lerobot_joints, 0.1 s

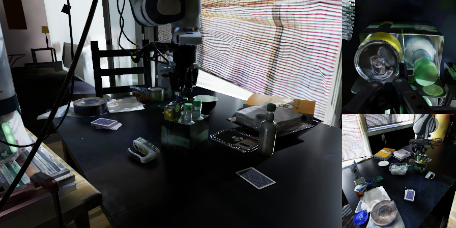R joints -11 14 -10 -131 1 144 60, 489 -193 166, -3 -2 -100, 99 17 -3, 44. Camera -100 -738 391, 66 68 -33, 72 -70 0
{"j1.pos": -11.3, "j2.pos": 14.0, "j3.pos": -9.7, "j4.pos": -131.1, "j5.pos": 1.3, "j6.pos": 143.7, "j7.pos": 60.1, "grip.pos": 51}

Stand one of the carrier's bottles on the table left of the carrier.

{"j1.pos": -12.2, "j2.pos": 13.5, "j3.pos": -9.1, "j4.pos": -132.2, "j5.pos": 3.9, "j6.pos": 145.0, "j7.pos": 58.0, "grip.pos": 51}
